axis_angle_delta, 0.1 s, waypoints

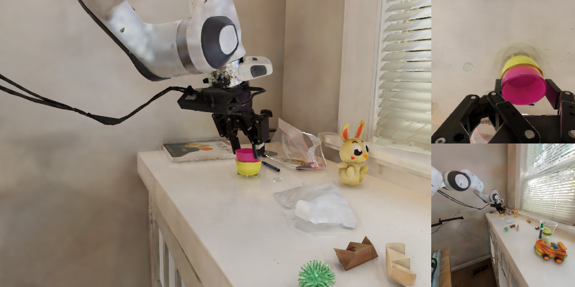R 792 222 53, 34 3 -94, -9 100 0, 59. Camera 217 -352 238, 63 75 -20, 77 -64 0

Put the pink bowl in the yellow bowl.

position: 0.1 0.0 0.0; rotation: -0.26 -0.92 0.31 0.4; gripper: 7.6
